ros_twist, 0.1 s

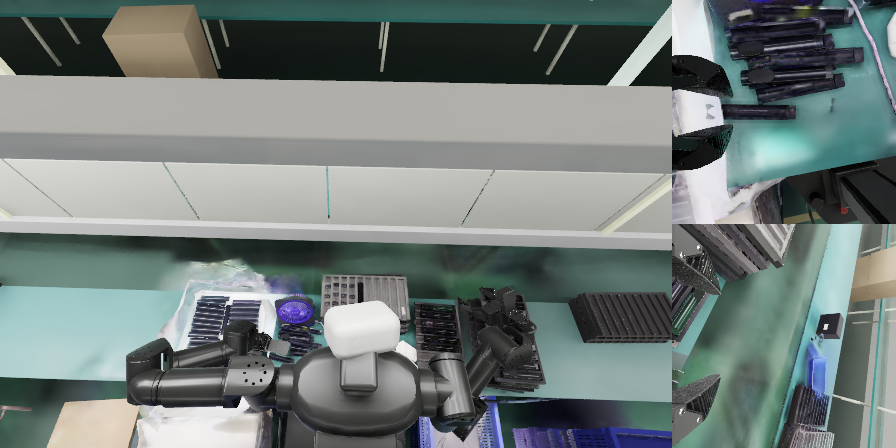R 374 -439 240, 74 33 -59, 41 -91 1, 92. L 165 312 41, -3 -14 -99, -98 21 0, 32. Camera -89 41 1417, 54 2 -84, 3 -100 0

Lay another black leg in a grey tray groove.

right_twist: {linear: {x: 0.000, y: 0.000, z: 0.000}, angular: {x: 0.00, y: 0.00, z: 0.00}}
right_gripper: {position: 0.092}
left_twist: {linear: {x: -0.011, y: 0.006, z: -0.026}, angular: {x: 0.00, y: 0.00, z: 0.00}}
left_gripper: {position: 0.033}
